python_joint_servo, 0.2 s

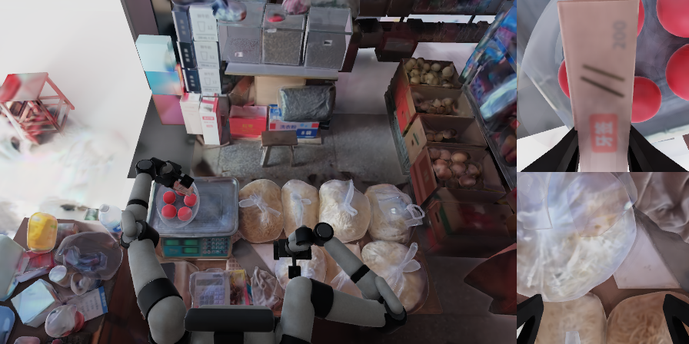R joints -3 74 -6 -142 -25 -51 -92, 307 -188 175, 2 -2 -100, -1 100 -2, 89. L joints -66 26 -45 -35 -29 -29 -72, 598 294 220, 11 -2 -99, -90 42 -11, 33. Camera -122 -46 1345, 57 -1 -82, 1 -100 2
right.servo_j([-0.061, 1.294, -0.098, -2.485, -0.429, -0.895, -1.609])
right.gripper.move(0.089)
left.servo_j([-1.145, 0.456, -0.781, -0.617, -0.501, -0.501, -1.259])
left.gripper.move(0.033)

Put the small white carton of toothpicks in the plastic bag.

left.servo_j([-1.038, 0.383, -0.506, -0.597, -0.744, -0.545, -1.300])
left.gripper.move(0.029)
